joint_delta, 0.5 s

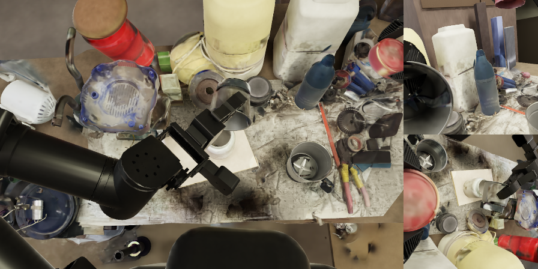R joints 70 -106 -89 -88 -45 16 94, 446 -317 339, -4 68 -73, 100 7 1, 75. L joints 54 144 53 -152 29 57 23, 414 -39 249, 69 -65 -32, -12 33 -93, 11. Camera 145 6 868, 29 6 -95, -1 -100 -7

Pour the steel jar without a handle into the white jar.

R500500500500500500500459 L527507695599723459360489
